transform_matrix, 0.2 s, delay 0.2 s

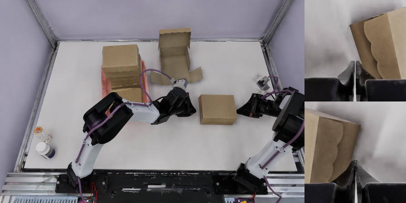R 316 -353 29, 54 64 -55, 27 -75 -61, 1. L 318 -148 31, 52 -65 -56, -30 -75 59, 1. Camera -175 11 956, 50 2 -87, 1 -100 -2
right matrix: 0.800 0.266 0.538 0.316 -0.181 -0.748 0.639 -0.353 0.572 -0.609 -0.550 0.029; gripper: 0.001
left matrix: 0.801 -0.300 0.518 0.318 0.141 -0.746 -0.651 -0.148 0.582 0.595 -0.555 0.031; gripper: 0.001

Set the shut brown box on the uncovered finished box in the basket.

right gripper: 0.003
left matrix: 0.799 -0.302 0.519 0.319 0.134 -0.753 -0.644 -0.152 0.586 0.584 -0.562 0.032; gripper: 0.002
